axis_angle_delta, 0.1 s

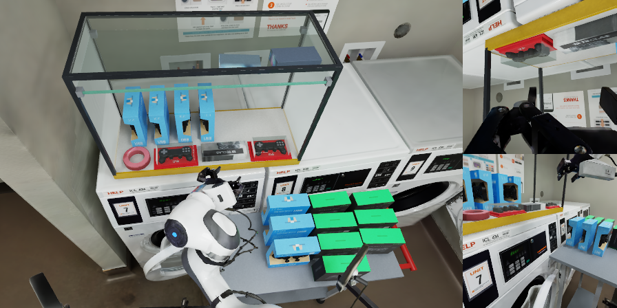R 501 -84 212, 76 -42 -49, 50 87 3, 71. Camera 4 -12 1028, 58 -8 -81, -5 -100 7

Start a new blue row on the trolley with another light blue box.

position: 5.6 1.7 1.5; rotation: -0.09 0.17 0.98 9.8; gripper: 7.1
